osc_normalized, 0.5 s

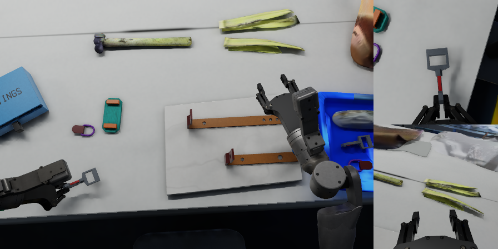R 573 -220 148, 94 23 -24, 27 -95 15, 52. L 367 303 46, 14 -40 -90, -94 -35 1, 7. Camera 279 3 850, 28 -2 -96, -6 -100 0

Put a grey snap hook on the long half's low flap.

[-0.048, 0.122, 0.293, -0.361, -0.182, 0.413, -0.43, 0.137, -0.400, 0.319, -0.412, 0.219, 0.217, 1.00]
